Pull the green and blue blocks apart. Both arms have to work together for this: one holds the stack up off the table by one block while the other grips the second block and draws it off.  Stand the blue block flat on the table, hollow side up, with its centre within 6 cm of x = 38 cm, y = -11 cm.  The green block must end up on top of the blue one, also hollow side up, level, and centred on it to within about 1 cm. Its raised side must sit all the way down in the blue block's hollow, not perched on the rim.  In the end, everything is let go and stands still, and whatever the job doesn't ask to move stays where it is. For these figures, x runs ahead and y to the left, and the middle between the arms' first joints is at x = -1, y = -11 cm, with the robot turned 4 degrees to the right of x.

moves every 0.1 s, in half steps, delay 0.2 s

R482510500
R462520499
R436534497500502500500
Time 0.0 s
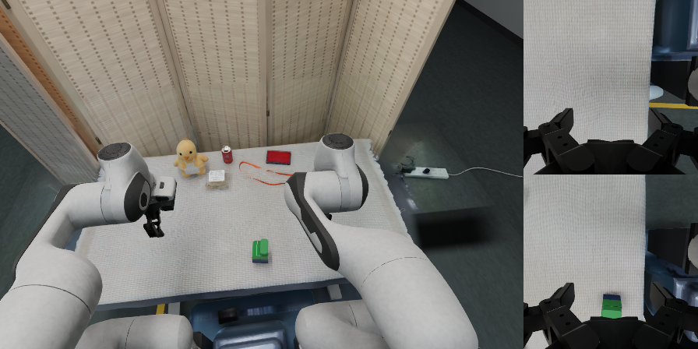C551 R538694360500600499505499400085e546608243 L414691354501600501508501400085e422608235

R416550497
R408558494500506502500
R408566495498506502500
R408568495498506502500
R411566498496506501500
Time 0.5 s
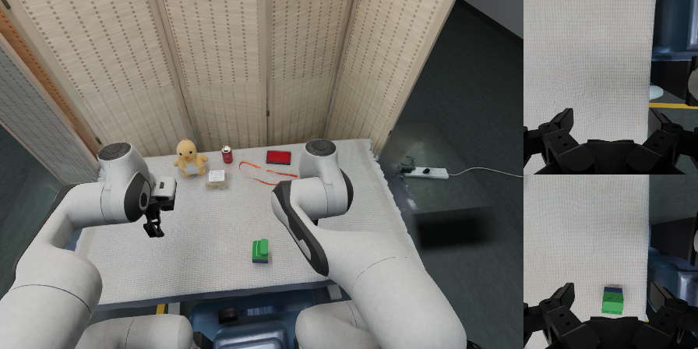C551 R527698360501600501505501400085e546607244 L414691354501600501508501400085e422608235

R411568498496506501500
R411570498496506501500
R414570496496506501500
R414574496496506501500
R414576494495506503500
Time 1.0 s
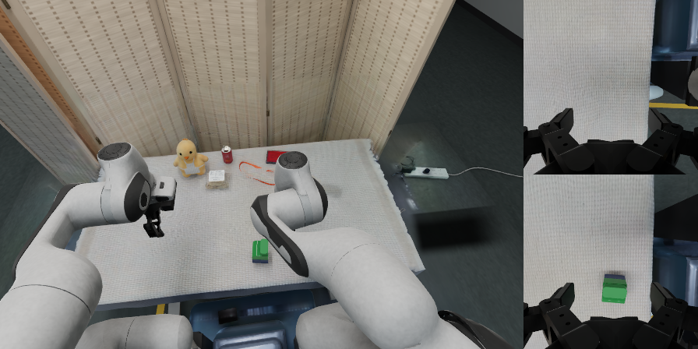C551 R512707359501600501504501400085e545604251 L414691354501600501508501400085e422608235

R418576495495506503500
R420582493495506503500
R426582494496506501500
R432580495496506501500
R444566494496506501500
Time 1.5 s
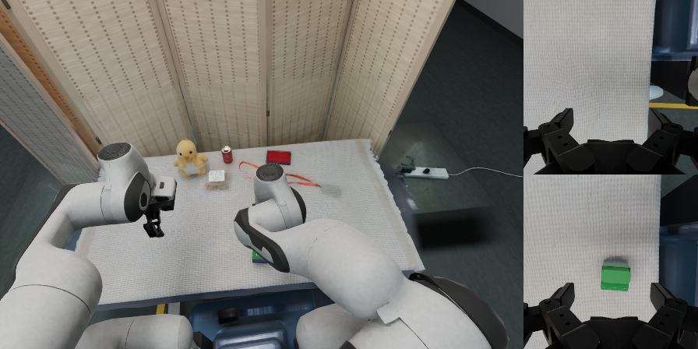C551 R499718359501600502502502400085e541601261 L414691354501600501508501400085e422608235

R454560496495506503500
R464552499495506503500
R468546500495506503500
R472542498496506501500
R474538498496504501500
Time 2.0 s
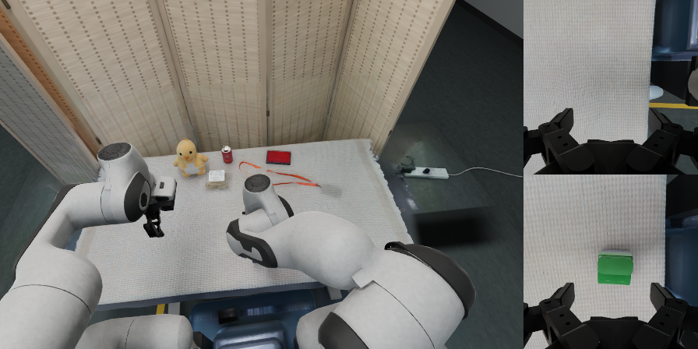C551 R491728358501600501500501400085e538600271 L414691354501600501508501400085e422608235

R476530499
R480530501
R484530502
R486532502498504500500
R486532502
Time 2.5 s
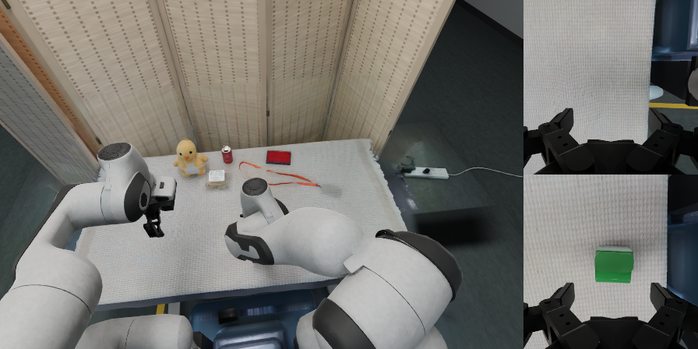C551 R489732358500600501500501400085e536600275 L414691354501600501508501400085e422608235

R488528502
R492522503
R494518503
R495514503
R495514503
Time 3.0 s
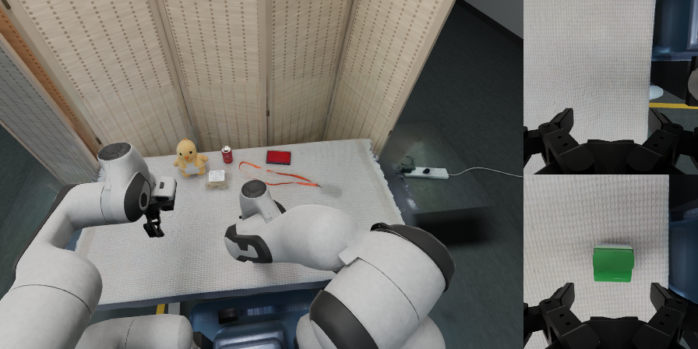C551 R488734358500600500499500400085e535600278 L414691354501600501508501400085e422608235

R495514503
R495512503
R497510504
R497506504
R499502504
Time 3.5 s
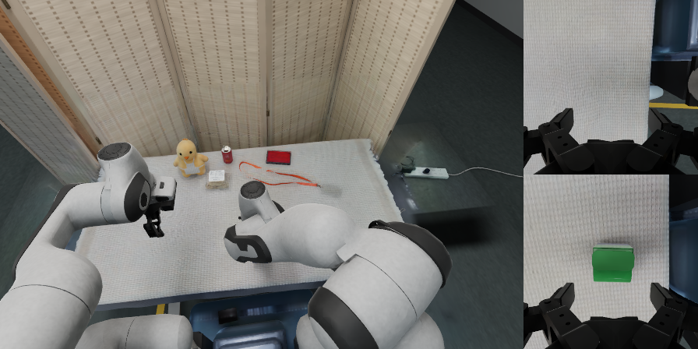C551 R487735358500600500498500400085e535600279 L414691354501600501508501400085e422608235

hold
hold
hold
hold
R502498498
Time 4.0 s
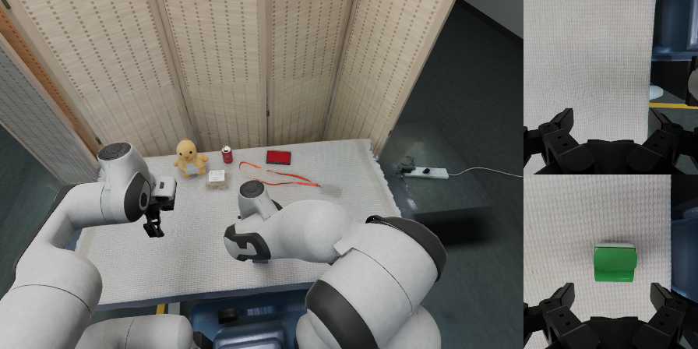C551 R487736358500600499498499400085e535600281 L414691354501600501508501400085e422608235

R502498498
R502498498
R502498498
R502498498
R502498498
R502498498
R502498498
R502498498
R502498498
R502498498
R510506497500504500500
R519514496500508500500
R517528496500506500500
R514542498
R508554499
R502566498
R496574499
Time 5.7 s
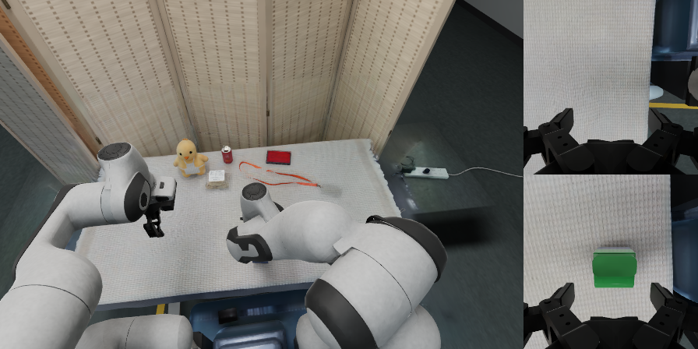C551 R489738358501600501495501400085e534600282 L414691354501600501508501400085e422608235

R494578499
R494578501
R494578501
R496568497
R497558495
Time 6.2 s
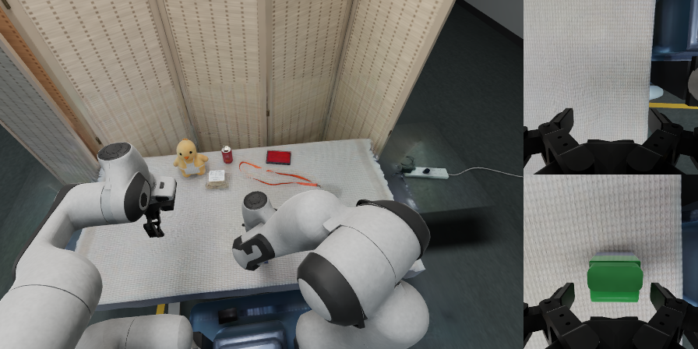C551 R490748358501600502495502400085e533601292 L414691354501600501508501400085e422608235

R498540498
R500526502
R501518504
R501514506
R501512506498502502460
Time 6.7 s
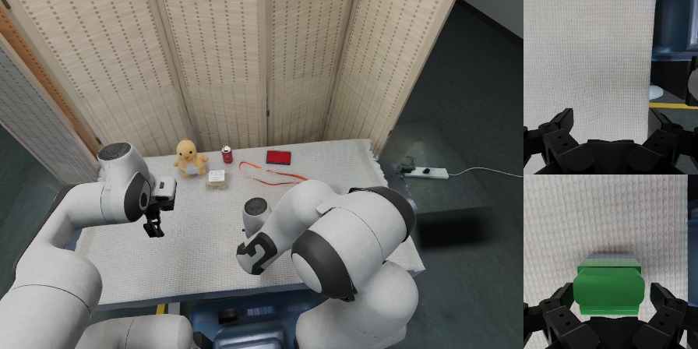C551 R489755356501600500496500400085e531603300 L414691354501600501508501400085e422608235

R501512506498502502460
R499512504498500502460
R495508503498500502460
R496508501498500502460
R496506501498500502460
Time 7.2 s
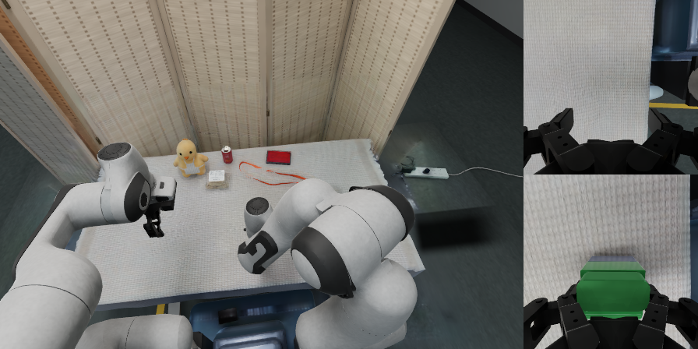C551 R490755357500600500494500400060e532603301 L414691354501600501508501400085e422608235

R496506501498500502460
R496506501
R496506501
R496506501
R496506501
R496498501
R496488501
R496474501497506510490
R496460501496512518490
R498448502494518529490 L509502505501500494500
R500436500495524536490 L519504509502500486500
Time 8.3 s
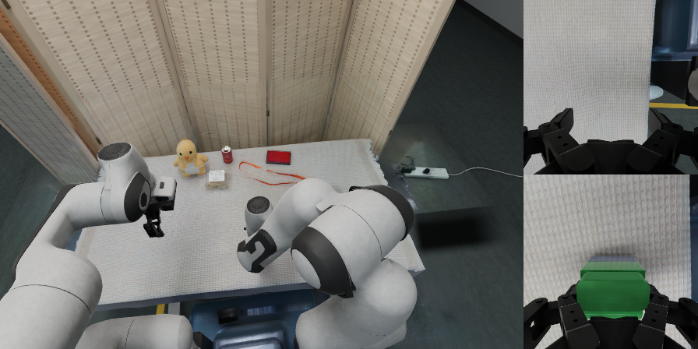C551 R489755358497600498490498400060e532603300 L414691354501600501508501400085e421608235

R502428500495526538490 L538510519503500476500
R503424494493526539490 L557514528504500468500
R501422492490526541490 L566520533503500466500
R497422494490526543490 L570526536503500464500
R493422495488526545490 L572530538501502464500
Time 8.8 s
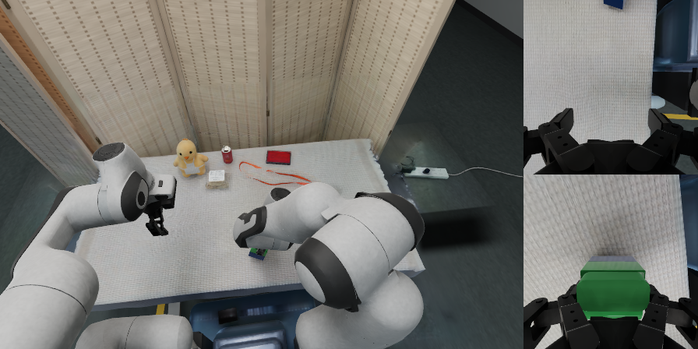C551 R491748360474597495472488405060e533602295 L419690356512599504510502401085e420607236

R488422498488524547490 L572532538501502464500
R486422500485524548490 L570534536501500466500
R485422506485524550490 L570532536501500466500
R485422510485524552490 L570532534501500466500
R486420514485524552490 L570530534503500466500
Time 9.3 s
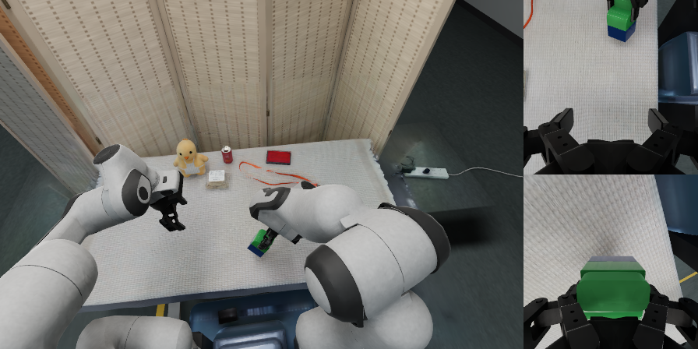C551 R493741361454588492460471413060e537600289 L430693361531595505510502401085e416605241

R485420518483522552490 L568532532503500466500
R483420520483522552490 L568532532503500466500
R483422524481522552490 L569532530503500466500
R482428528479522552490 L569534530503500466500
R482432532477520551490 L567534527503500466500
